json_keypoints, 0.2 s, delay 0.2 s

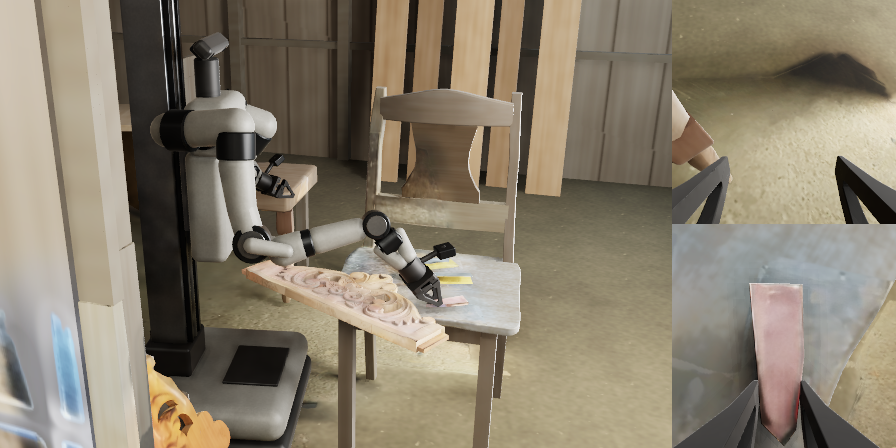R 555 -146 30, 57 21 -80, 34 -94 0, 26. L 58 675 20, 64 53 -55, 68 -72 10, 67. Camera 479 -1818 827, -9 93 -34, 100 10 0
{"right": {"points": [487.4, -170.8, 126.0, 547.5, -124.5, 30.2, 563.1, -167.8, 30.1]}, "left": {"points": [-19.0, 611.1, 86.3, 87.8, 643.1, 24.4, 28.8, 705.9, 15.6]}}

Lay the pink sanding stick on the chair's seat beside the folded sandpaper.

{"right": {"points": [477.3, -171.7, 165.7, 539.1, -127.3, 70.9, 553.2, -163.5, 71.2]}, "left": {"points": [8.9, 590.6, 81.0, 119.9, 601.2, 21.0, 78.0, 669.5, 10.1]}}
